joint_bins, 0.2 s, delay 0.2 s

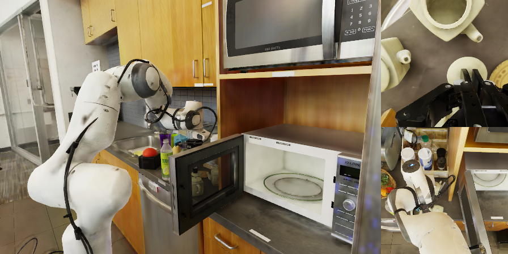R joints 27 29 -13 -99 8 127 57, 636 178 64, -1 0 -100, 73 69 -1, 9. Camera -231 -559 504, 74 65 -19, 65 -76 -4

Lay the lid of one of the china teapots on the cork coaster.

128 130 128 128 129 130 128 1
